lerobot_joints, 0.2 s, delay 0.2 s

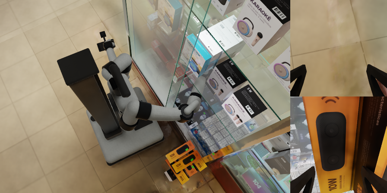R joints -69 21 -63 -76 -11 39 -66, 633 -71 65, 25 1 -97, 96 9 25, 68. L joints 10 -1 85 -99 7 59 -2, 124 629 -199, 6 57 -82, 99 -10 0, 89. Torso joints 200. Base. Camera -46 -480 1554, 14 31 -94, 90 -43 0
{"right_j1.pos": -69.5, "right_j2.pos": 21.3, "right_j3.pos": -63.4, "right_j4.pos": -76.5, "right_j5.pos": -11.5, "right_j6.pos": 39.1, "right_j7.pos": -66.3, "right_grip.pos": 76, "left_j1.pos": 10.1, "left_j2.pos": -1.0, "left_j3.pos": 84.7, "left_j4.pos": -98.8, "left_j5.pos": 7.1, "left_j6.pos": 59.3, "left_j7.pos": -2.1, "left_grip.pos": 99, "t1.pos": 200.0, "forward.pos": 0.0, "left.pos": 0.0, "turn_left.pos": 0.0}

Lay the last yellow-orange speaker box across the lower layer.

{"right_j1.pos": -68.2, "right_j2.pos": 20.9, "right_j3.pos": -63.4, "right_j4.pos": -75.9, "right_j5.pos": -11.9, "right_j6.pos": 39.0, "right_j7.pos": -65.3, "right_grip.pos": 77, "left_j1.pos": 10.1, "left_j2.pos": -1.0, "left_j3.pos": 84.7, "left_j4.pos": -98.8, "left_j5.pos": 7.1, "left_j6.pos": 59.3, "left_j7.pos": -2.1, "left_grip.pos": 99, "t1.pos": 200.0, "forward.pos": 0.0, "left.pos": 0.0, "turn_left.pos": 0.0}
